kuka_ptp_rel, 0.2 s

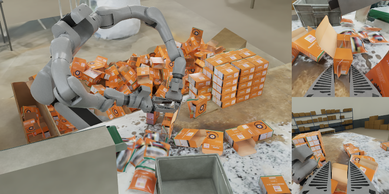R joints 45 -61 -149 -136 68 32 -44, 519 -24 199, 80 51 -30, 50 -86 -14, 51. L joints -43 49 135 -89 -68 -6 -35, 501 36 58, 6 -74 -67, -99 -14 7, 48. Camera 908 -1462 1270, -28 78 -56, 94 34 0

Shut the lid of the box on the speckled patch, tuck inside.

R: PTP_REL {A1 -1.22, A2 1.19, A3 1.06, A4 1.94, A5 0.83, A6 0.79, A7 0.67}
R: GRIP(51.1)
L: GRIP(46.6)
